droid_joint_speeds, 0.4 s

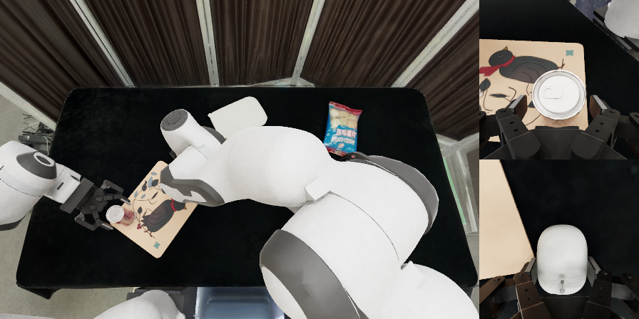R joints 28 33 14 -113 -13 133 -44, 417 116 21, -14 -16 -98, 75 -66 0, 57. L joints 34 17 3 -139 -20 112 125, 281 383 61, -32 -63 -71, -89 46 0, 76. Camera 173 0 857, 36 2 -93, 4 -100 -1

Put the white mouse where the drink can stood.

[0.00, -0.04, 0.01, 0.00, 0.03, -0.04, -0.01, 0.80, 0.01, -0.02, 0.00, 0.02, 0.01, -0.04, -0.01, 0.10]
